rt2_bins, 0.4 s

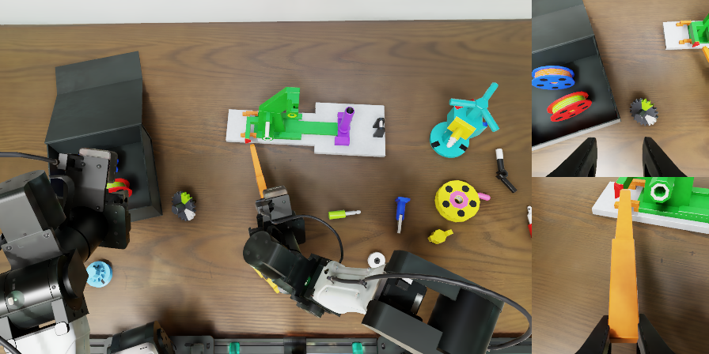R 279 52 63, 83 25 -50, 26 -96 -4, 15. L 234 276 279, 66 -7 -74, -11 -99 0, 27. Camera 42 40 915, 33 2 -94, 0 -100 -2

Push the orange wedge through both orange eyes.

0 137 142 110 124 134 107 255 127 129 125 128 129 129 180
